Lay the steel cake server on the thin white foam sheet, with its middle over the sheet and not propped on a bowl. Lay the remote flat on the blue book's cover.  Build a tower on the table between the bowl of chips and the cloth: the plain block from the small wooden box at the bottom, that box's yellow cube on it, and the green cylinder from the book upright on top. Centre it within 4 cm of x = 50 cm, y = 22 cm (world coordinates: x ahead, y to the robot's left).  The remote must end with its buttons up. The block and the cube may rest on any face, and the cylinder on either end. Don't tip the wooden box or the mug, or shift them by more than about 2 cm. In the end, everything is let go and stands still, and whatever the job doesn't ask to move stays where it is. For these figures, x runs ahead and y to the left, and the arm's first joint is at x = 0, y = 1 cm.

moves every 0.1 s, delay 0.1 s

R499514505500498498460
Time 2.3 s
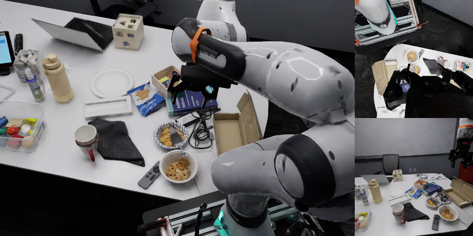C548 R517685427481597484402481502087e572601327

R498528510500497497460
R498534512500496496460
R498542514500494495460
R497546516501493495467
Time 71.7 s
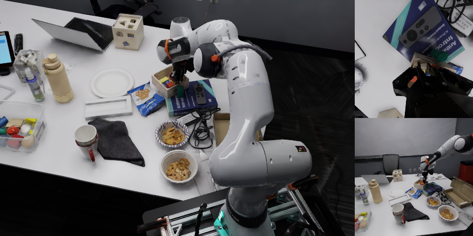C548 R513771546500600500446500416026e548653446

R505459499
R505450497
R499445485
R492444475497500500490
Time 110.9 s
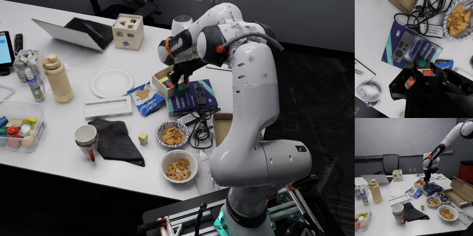C548 R514761531501600499421500439050e549632438

R500514503
R500510504
R499509504
R499508505
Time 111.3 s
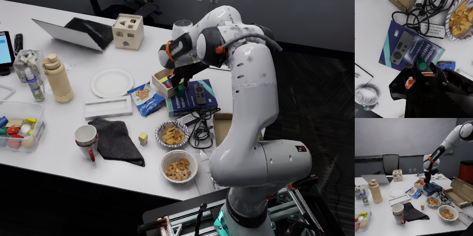C548 R515765531500600499421500439050e549634439

R499508505
R499509505
R499510505
R499507505
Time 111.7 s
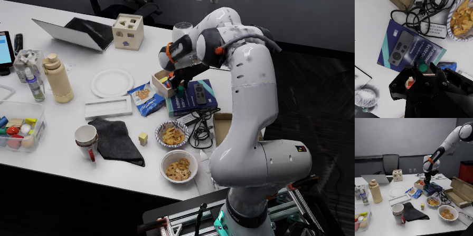C548 R515768531500600499421500439050e549636440

R499504505
R499501505
R499500505
R499499505
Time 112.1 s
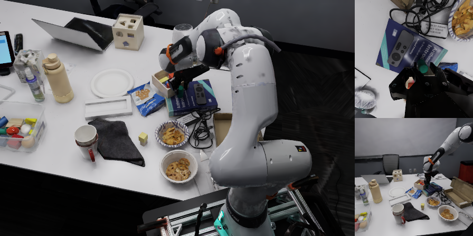C548 R515769531500600499421500439050e549637440

R499500505
R499500504
R499501502
hold
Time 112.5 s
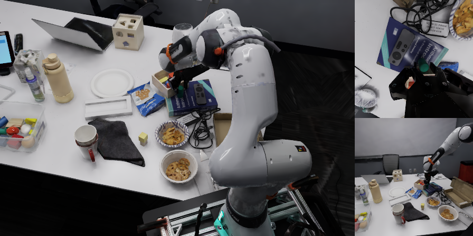C548 R514769532500600500421500439050e549637440

hold
hold
R501499499
R501499499
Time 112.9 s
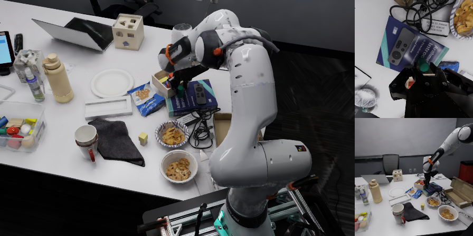C548 R514769532501600500421500439050e548638441

R501499498
R501499498
R501499498
R501499498
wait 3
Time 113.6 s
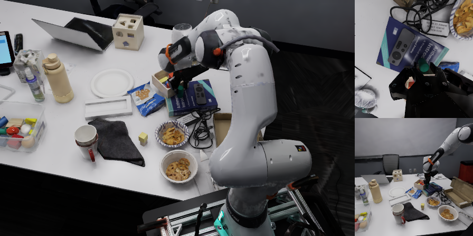C548 R514769532501600500421500439050e548638441

hold
R500499500500500500460
R500499500500500500460
R500499500500500500460
R500499499500500501463
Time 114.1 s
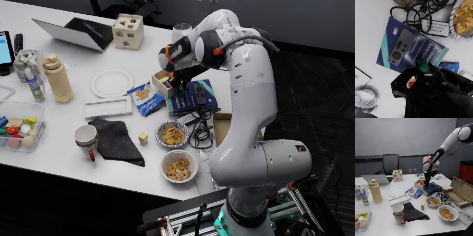C548 R514769532501600500421500439034e548638441

R500499499500500501469
R500499499500500501469
R500499499500500501469
hold
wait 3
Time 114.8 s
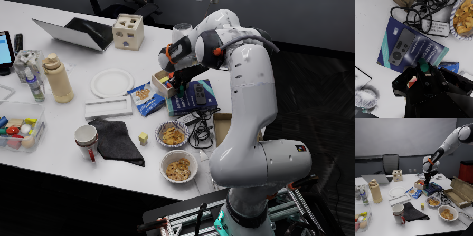C548 R515769532501600500421500439031e548638441

R499499499
R498499499
R498499499
R499500498
R499500498
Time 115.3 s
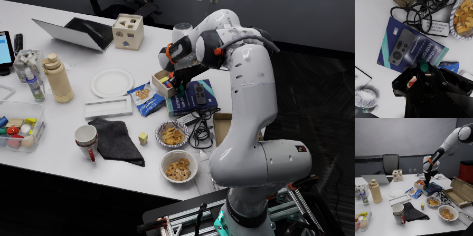C548 R515769532500600500421500439031e548638441

hold
R502492496
R505484493
R507471488
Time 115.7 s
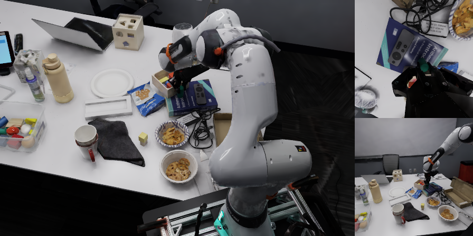C548 R515768531500600499421500439031e549636440

R507461482
R496467473
R484476464
R477487461
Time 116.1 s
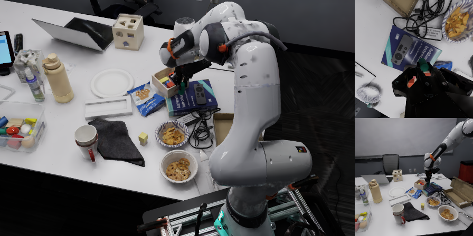C548 R515759527500600500421499439031e550629436

R471495461
R469498463
R468499465
R467498465
